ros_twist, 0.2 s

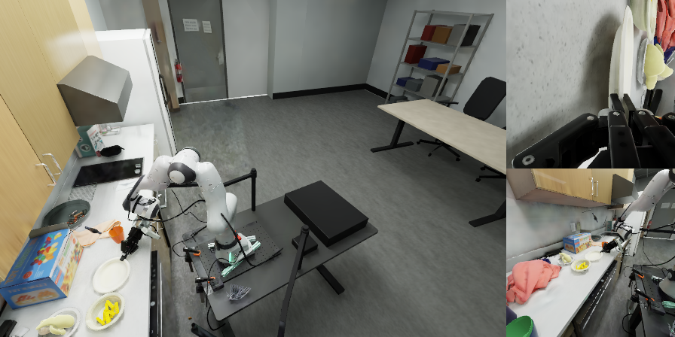R 524 -143 240, 68 58 -44, 35 28 90, 5. Camera 318 881 1377, -40 -71 -58, -87 49 0

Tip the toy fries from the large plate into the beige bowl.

twist: {linear: {x: 0.000, y: -0.002, z: -0.001}, angular: {x: 0.01, y: 0.02, z: -0.01}}
gripper: {position: 0.000}
